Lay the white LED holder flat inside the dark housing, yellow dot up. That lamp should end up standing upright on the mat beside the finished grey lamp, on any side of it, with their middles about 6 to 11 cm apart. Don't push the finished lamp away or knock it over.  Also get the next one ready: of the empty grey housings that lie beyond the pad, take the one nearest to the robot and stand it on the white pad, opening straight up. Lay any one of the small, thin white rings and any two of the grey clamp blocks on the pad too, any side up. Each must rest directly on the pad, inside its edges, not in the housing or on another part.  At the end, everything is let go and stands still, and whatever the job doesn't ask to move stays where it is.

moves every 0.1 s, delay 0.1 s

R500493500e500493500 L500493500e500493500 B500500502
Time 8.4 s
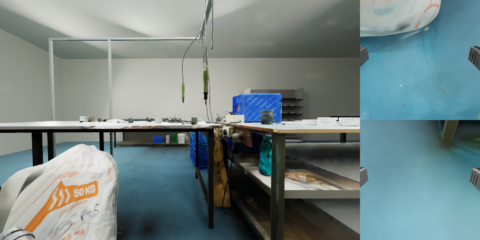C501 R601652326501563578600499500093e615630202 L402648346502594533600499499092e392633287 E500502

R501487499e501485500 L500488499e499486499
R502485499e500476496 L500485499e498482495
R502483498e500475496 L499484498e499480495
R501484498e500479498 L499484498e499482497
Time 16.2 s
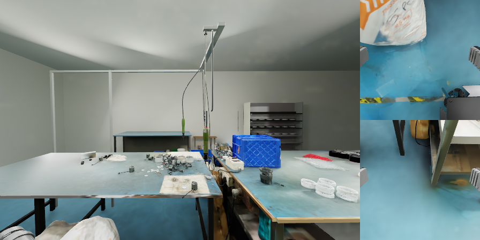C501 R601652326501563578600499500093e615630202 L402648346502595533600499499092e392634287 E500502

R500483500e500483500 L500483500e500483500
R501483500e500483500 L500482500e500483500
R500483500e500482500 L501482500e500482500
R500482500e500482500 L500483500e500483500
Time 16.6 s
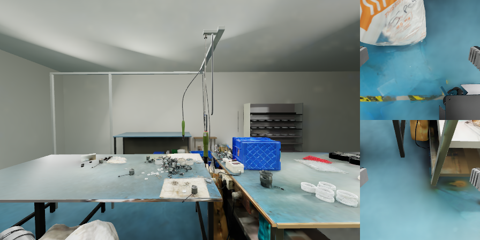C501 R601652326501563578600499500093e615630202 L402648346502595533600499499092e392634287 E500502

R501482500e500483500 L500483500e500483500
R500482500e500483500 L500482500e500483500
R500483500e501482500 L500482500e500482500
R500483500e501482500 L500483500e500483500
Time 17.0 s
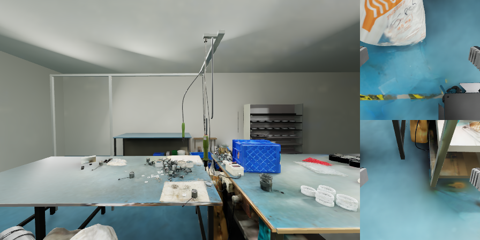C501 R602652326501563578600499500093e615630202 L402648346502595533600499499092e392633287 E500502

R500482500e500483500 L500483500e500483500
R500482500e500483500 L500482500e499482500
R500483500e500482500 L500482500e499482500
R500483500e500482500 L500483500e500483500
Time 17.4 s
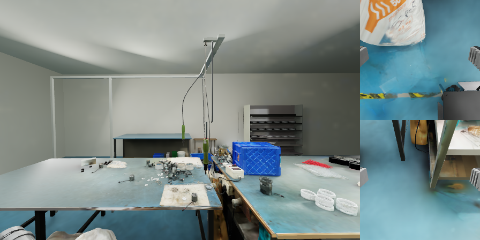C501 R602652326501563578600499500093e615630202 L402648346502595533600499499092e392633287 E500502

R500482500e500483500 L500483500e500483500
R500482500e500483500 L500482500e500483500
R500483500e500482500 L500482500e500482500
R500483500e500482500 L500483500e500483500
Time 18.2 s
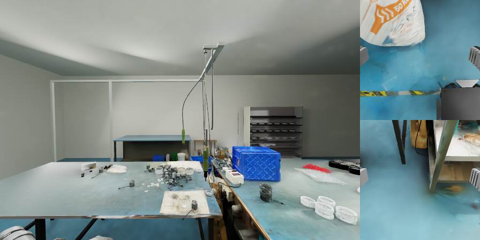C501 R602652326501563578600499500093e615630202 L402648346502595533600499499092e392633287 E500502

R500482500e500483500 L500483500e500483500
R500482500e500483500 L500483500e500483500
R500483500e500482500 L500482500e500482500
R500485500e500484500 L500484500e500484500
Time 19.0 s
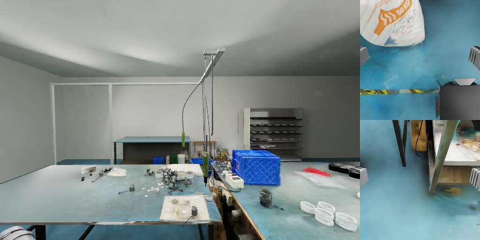C501 R601652326501563578600499500093e615630202 L402648346502595533600499499092e392633287 E500502

Re500500500 Le500500500
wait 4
B505501496
B510503492
B514504488
B517505489
B517506486
B518506486
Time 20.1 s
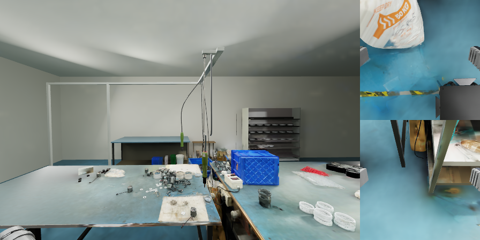C501 R601652326501563578600499500093e615630202 L402648346502595533600499499092e392633287 E500502

B518506486
B518506486
B518506486
B517506486
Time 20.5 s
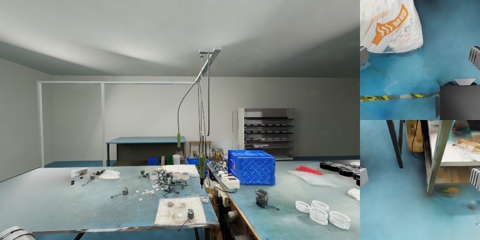C501 R601652326501563578600499500093e615630202 L402648346502595533600499499092e392633287 E500502

B517506486
B517506486
B517506486
B518506486
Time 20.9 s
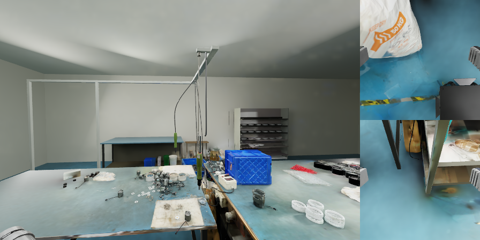C501 R601652326501563578600499500093e615630202 L402648346502595533600499499092e392633287 E500502

B518506486
B518505486
B517505485
B517506485
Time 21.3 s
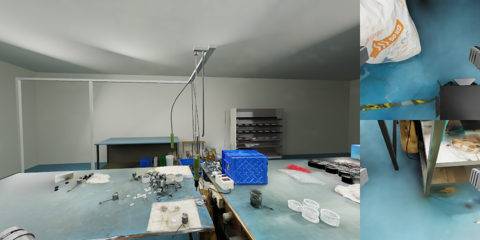C501 R601652326501563578600499500093e615630202 L402648346502595533600499499092e392633287 E500502

B517506486
B517506486
B518506486
B517506486
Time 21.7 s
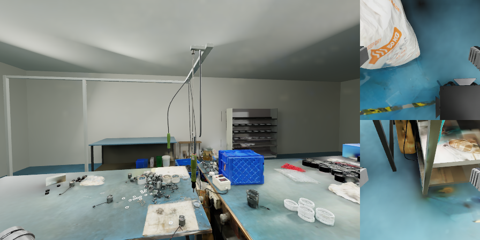C501 R601652326501563578600499500093e615630202 L402648346502595533600499499092e392633287 E500502

B517506486
B517506486
B517506486
B518506486
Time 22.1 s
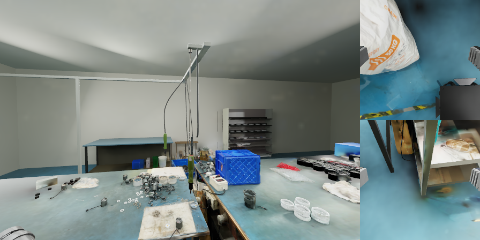C501 R601652326501563578600499500093e615630202 L402648346502595533600499499092e392633287 E500502

B518506486
B518506486
B517506486
B517506485
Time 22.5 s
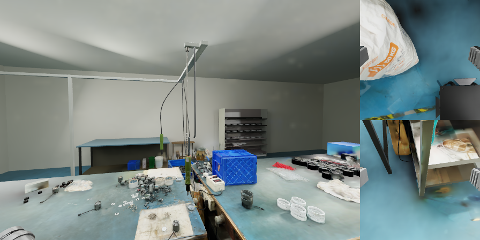C501 R601652326501563578600499500093e615630202 L402648346502595533600499499092e392633287 E500502

B517506485
B517505486
B518506486
B517506486
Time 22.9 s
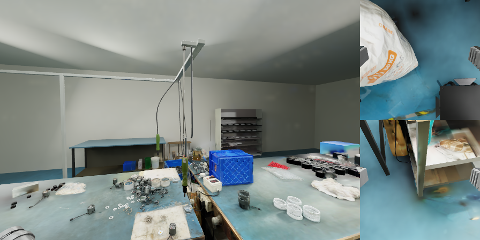C501 R601652326501563578600499500093e615630202 L402648346502595533600499499092e392633287 E500502

B517506486
B517506485
B517506486
B518506486
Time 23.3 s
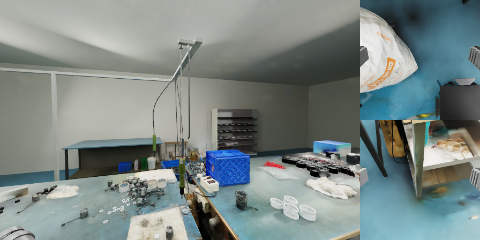C501 R601652326501563578600499500093e615630202 L402648346502595533600499499092e392633287 E500502

B518506486
B518506486
B517506485
B517506486
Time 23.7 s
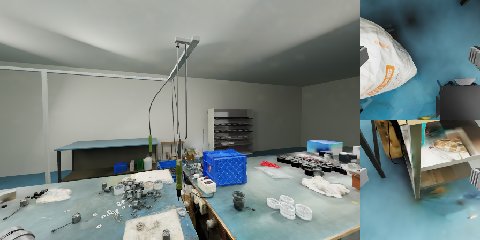C501 R601652326501563578600499500093e615630202 L402648346502595533600499499092e392633287 E500502

B517506486
B517506486
B517506486
B517506485
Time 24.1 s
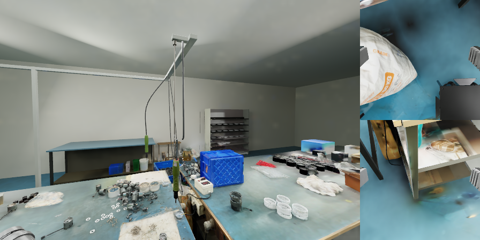C501 R601652326501563578600499500093e615630202 L402648346502595533600499499092e392633287 E500502

B517506485
B517505485
B517505486
B518505486
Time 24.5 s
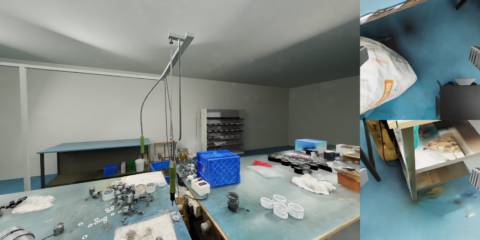C501 R601652326501563578600499500093e615630202 L402648346502595533600499499092e392633287 E500502

B518505486
B518505486
B518505486
B518505486
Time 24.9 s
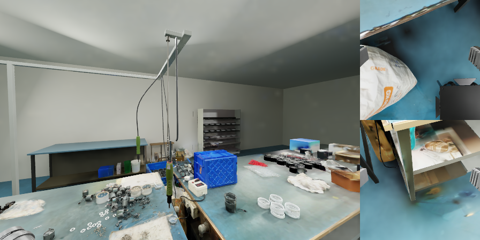C501 R601652326501563578600499500093e615630202 L402648346502595533600499499092e392633287 E500502

B518505486
B518505486
B517505486
B517505486
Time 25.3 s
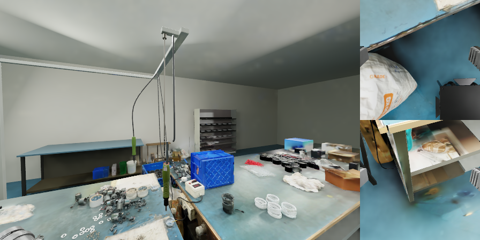C501 R601652326501563578600499500093e615630202 L402648346502595533600499499092e392633287 E500502

B517504486
B518504486
B518504485
B518505485
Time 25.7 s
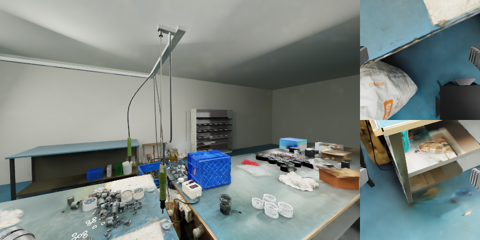C501 R601652326501563578600499500093e615630202 L402648346502595533600499499092e392633287 E500502

B518505486
B518505486
B518505486
B517505486
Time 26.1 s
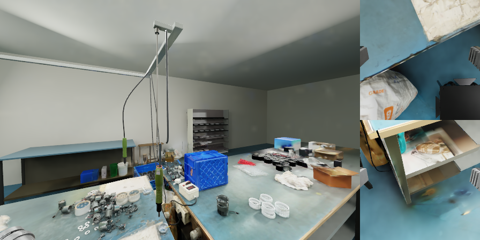C501 R601652326501563578600499500093e615630202 L402648346502595533600499499092e392633287 E500502

B517505486
B517505486
B518504486
B518504486
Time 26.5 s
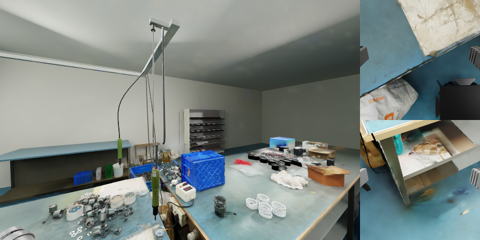C501 R601652326501563578600499500093e615630202 L402648346502595533600499499092e392633287 E500502

B518504486
B518505486
B518505486
B518505486
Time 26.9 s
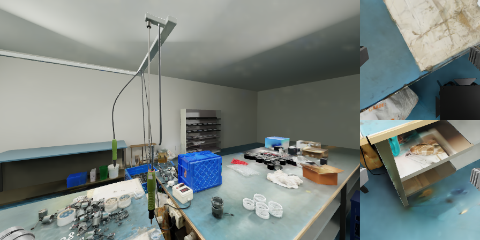C501 R601652326501563578600499500093e615630202 L402648346502595533600499499092e392633287 E500502

B518505485
B518505485
B517505486
B517505486
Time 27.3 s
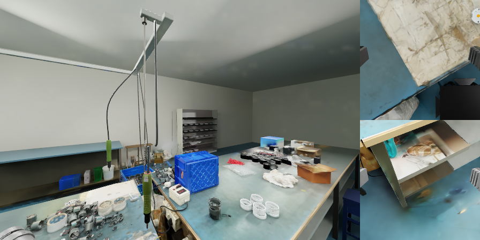C501 R601652326501563578600499500093e615630202 L402648346502595533600499499092e392633287 E500502

B517505486
B518505486
B518505486
B518504486
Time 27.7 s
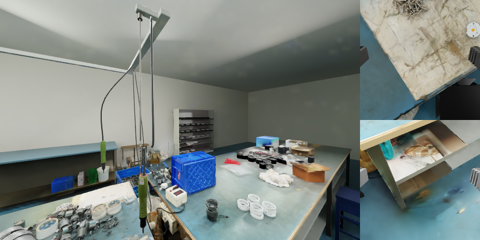C501 R601652326501563578600499500093e615630202 L402648346502595533600499499092e392633287 E500502

B518504486
B518504485
B518505485
B518505486
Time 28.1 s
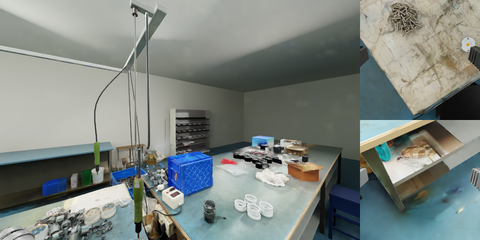C501 R601652326501563578600499500093e615630202 L402648346502595533600499499092e392633287 E500502

B518505486
B518505486
B518505486
B517505486
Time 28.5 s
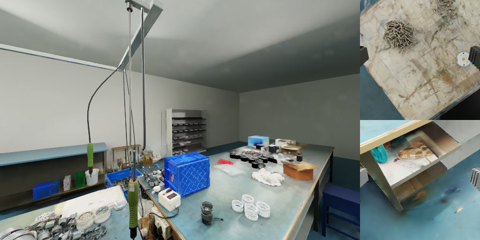C501 R601652326501563578600499500093e615630202 L402648346502595533600499499092e392633287 E500502

B517505486
B517505486
B518505486
B518505486
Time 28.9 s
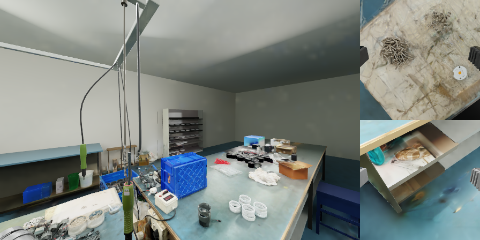C501 R601652326501563578600499500093e615630202 L402648346502595533600499499092e392633287 E500502

B518505486
B518505486
B518505485
B513503489
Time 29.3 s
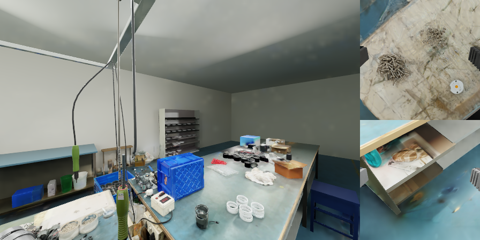C501 R601652326501563578600499500093e615630202 L402648346502595533600499499092e392633286 E500502

B508502494
hold
hold
hold
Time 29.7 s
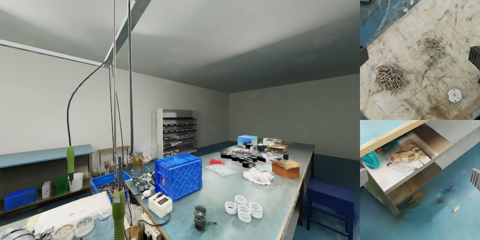C501 R601652326501563578600499500093e615630202 L402648346502595533600499499092e392633287 E503505

hold
E783703
E783703
E737657
E666586
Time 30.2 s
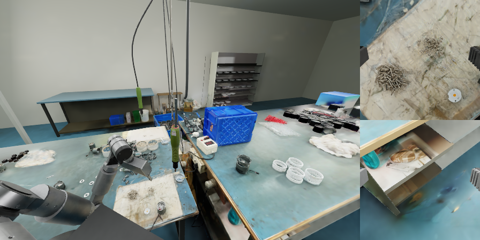C531 R629647257540563567586499449093e578625143 L467643375518595527586499448092e429629329 E528528

E595523
E526502
hold
hold
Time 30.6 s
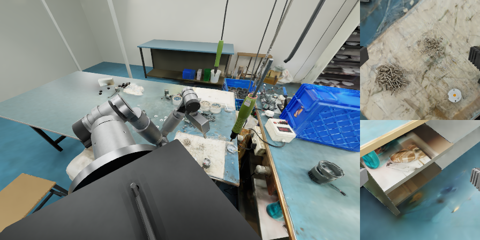C542 R624645197565563542555499417093e529623117 L530641374528595517554499416092e476626349 E557543

L499501496499498501500
L498503492498496502500
L495506485496491503487
L493508478494486505487
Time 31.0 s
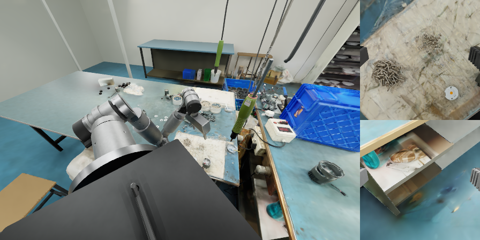C542 R624645197565563542555499417093e529623117 L530642372525595516559498419089e478627347 E557543

L490511468492481508478
L488513460490477509482
L488520460490477509477
L489526462491479509483
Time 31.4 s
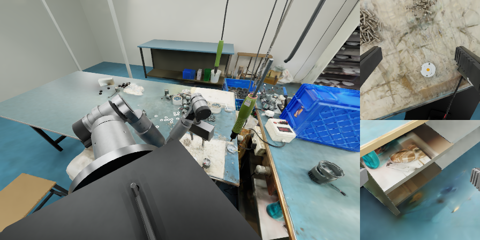C542 R624645197565563542555499417093e529623117 L525647358510599508581497442062e484628336 E557543

L492528473493486506488
L495528484496492503493
L497520493498495502500
L498512497
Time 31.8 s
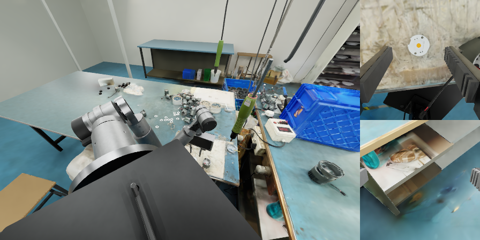C542 R624645197565563542555499417093e529623117 L522659348501600501591499458048e482632325 E557543

L499506499
hold
hold
hold
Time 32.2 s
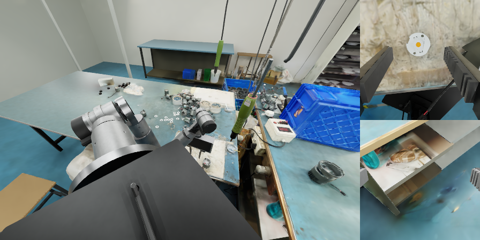C542 R624645197565563542555499417093e529623117 L522661347501600500591499459047e480633323 E557543

L500504500
L500509500
L499514500
L499518500
L499514500
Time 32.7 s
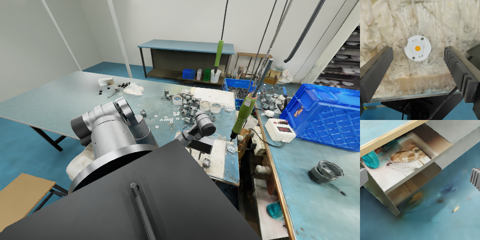C542 R624645197565563542555499417093e529623117 L522666347501600500591499459047e478634323 E557543

L499507499
L500504500
L500504500
L500502500
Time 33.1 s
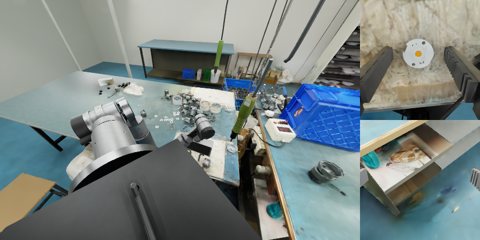C542 R624645197565563542555499417093e529623117 L522669347501600500591499460047e475635322 E557543

hold
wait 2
L500500500500500500495
L500500500500500500495
L500500500500500500489
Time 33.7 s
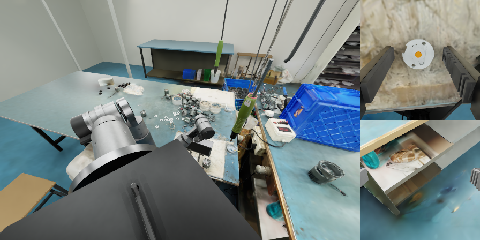C542 R624645197565563542555499417093e529623117 L522670347501600500591499460044e475635322 E557543

L500500500500500500489
L500500500500500500489
L500500500500500500489
L500499500500500500489
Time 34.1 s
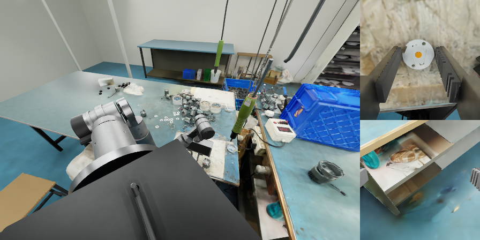C542 R624645197565563542555499417093e529623117 L522670347501600500591499460030e475635322 E557543

L500499500500500500489
L500500500500500500489
L500500500500500500489
L500500500500500500495
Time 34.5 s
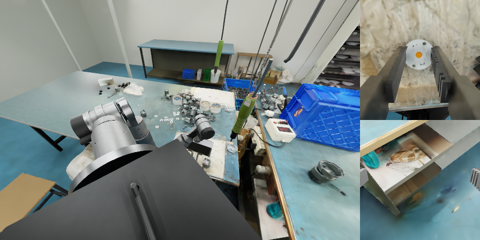C542 R624645197565563542555499417093e529623117 L522670347501600500591499460023e475635322 E557543

L500500500500500500495
L500499500500500500495
L500500500500500500505
hold
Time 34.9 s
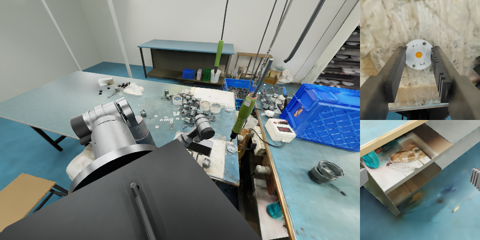C542 R624645197565563542555499417093e529623117 L522670347501600500591499460023e475635322 E557543

hold
L500496500
L500492500
L500485499
L501478499
L508472494501496499500
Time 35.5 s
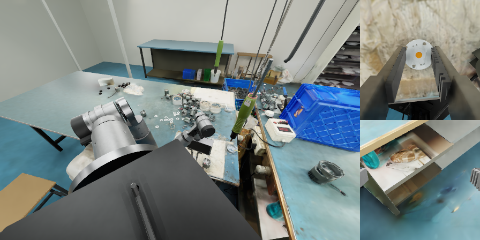C542 R624645197565563542555499417093e529623117 L522665347500600500591500459023e478634322 E557543

L515468488503492499500
L523478480504489499500
L528488476504487498500
L524495478503488498500
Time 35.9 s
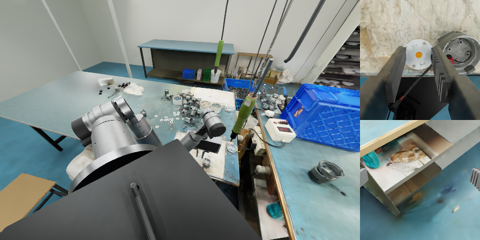C542 R624645197566563542555499417093e529623117 L529655341501600505596500473023e488630318 E557543

L519499482503490499500
L512500488502494500500
L508499493501497500500
L504499497e503498491
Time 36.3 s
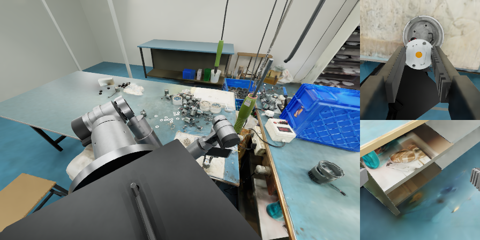C542 R624645197566563542555499417093e529623117 L536654334502600508599500485023e493628311 E557543

Le501499493
hold
hold
hold
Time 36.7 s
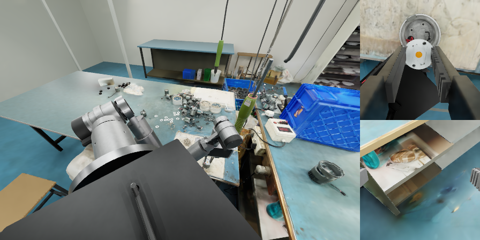C542 R624645197566563542555499417093e528623117 L537654334502600509599499486023e493627309 E557543

L501502503
L502504507
L502507508
L501510507
L500509504
